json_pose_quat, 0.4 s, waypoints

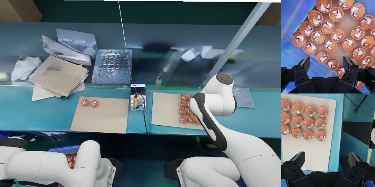R 325 -306 304, -2 2 -100, -100 0 2, 85. L -4 699 -186, -2 0 -100, -69 -72 2, 66. Camera -13 33 1141, 47 1 -88, 1 -100 0
{"right": {"position": [0.325, -0.306, 0.304], "rotation": [0.003, 0.706, -0.708, -0.014], "gripper": 0.085}, "left": {"position": [-0.004, 0.699, -0.186], "rotation": [0.006, 0.927, -0.374, -0.011], "gripper": 0.066}}

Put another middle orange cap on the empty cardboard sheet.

{"left": {"position": [-0.030, 0.697, -0.339], "rotation": [0.001, 0.946, -0.323, -0.001]}}
